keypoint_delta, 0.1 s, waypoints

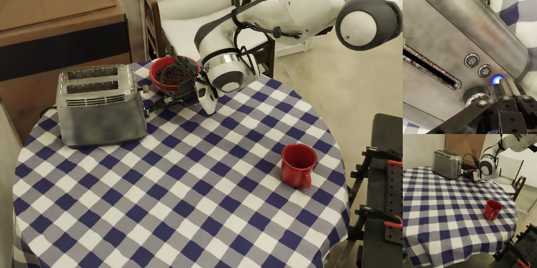R -152 894 961, -90 42 -7, 24 64 73, 0. Camera 933, 0 72 69, 100 0 0

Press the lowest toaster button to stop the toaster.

R498502499503503501501498494
